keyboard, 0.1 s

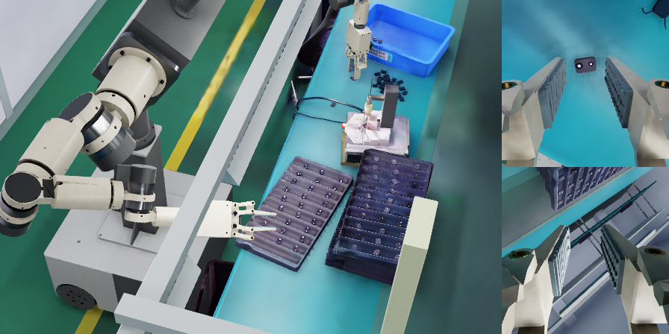R 42 1472 1226, 92 32 22, 2 -60 80, 24. L 335 1731 2074, 0 100 0, 39 0 -92, 30. Base. Head 0 60. Camera 1761, 0 72 69, 100 0 0

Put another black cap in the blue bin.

L> f4 q1
